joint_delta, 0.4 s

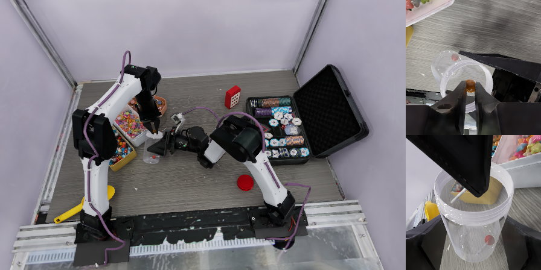R joints 45 130 54 77 -27 44, 294 133 78, 30 95 2, 68 -20 -70, 64. L joints -24 126 118 -85 2 -39, 338 126 121, -7 -1 -100, 26 -96 -1, 12. Camera -194 -40 894, 54 -2 -84, -7 -100 -2

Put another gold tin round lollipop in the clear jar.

R500500500500499500459 L500500500502500500514
